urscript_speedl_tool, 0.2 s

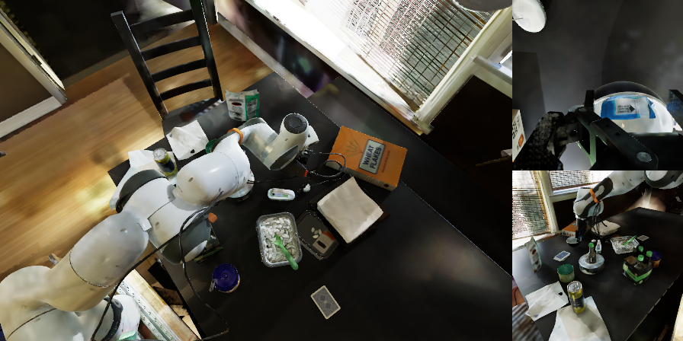R 123 988 546, 5 98 19, -94 -2 35, 73. Camera 1065, -1 89 45, 100 1 0

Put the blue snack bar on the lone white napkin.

speedl(in_tool([0.000, -0.002, 0.001, 0.00, 0.00, 0.00]), a=5)
rq_move(42)
